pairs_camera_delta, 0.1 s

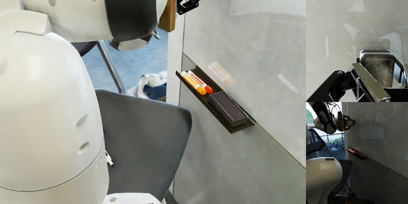R 145 -306 834, 91 -28 31, 0 75 66, 51. Camera 765, 0 -75 -66

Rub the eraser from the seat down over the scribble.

position x=+1 y=+1 z=-1 rotation rx=+0.1 ry=+0.1 rz=+0.5 grip=-40
